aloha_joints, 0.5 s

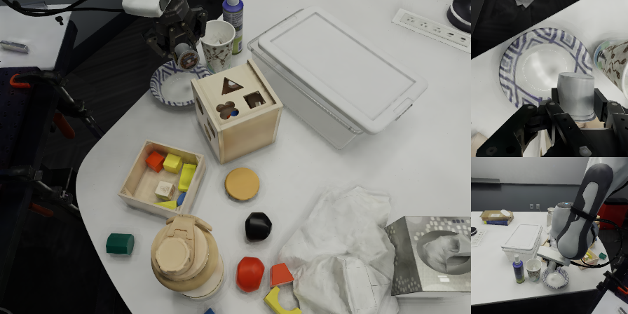R joints 31 34 -4 -139 18 179 72, 444 199 113, 10 3 -99, 89 45 10, 43. Camera 530 -327 612, 2 46 -89, 100 -6 0
[0.546, 0.597, -0.062, -2.420, 0.321, 3.122, 1.257, 0.49]

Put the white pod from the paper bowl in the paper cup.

[0.767, 0.511, -0.252, -2.309, 0.324, 2.880, 1.534, 0.03]
